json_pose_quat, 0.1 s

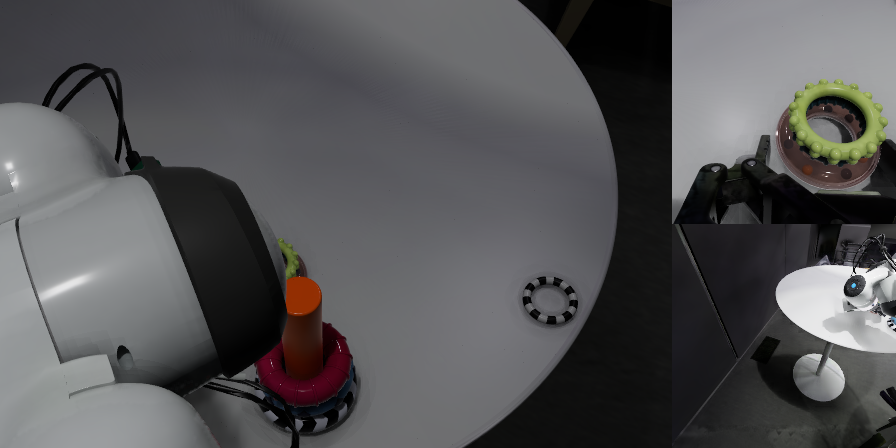R 602 -134 12, 13 -81 -57, -99 -16 0, 88. Camera 11 -14 950, 55 -19 -81, -33 -94 0
{"arm": {"position": [0.602, -0.134, 0.012], "rotation": [0.301, 0.676, -0.574, 0.352], "gripper": 0.088}}

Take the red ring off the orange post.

{"arm": {"position": [0.600, -0.133, 0.015], "rotation": [0.302, 0.675, -0.575, 0.351]}}
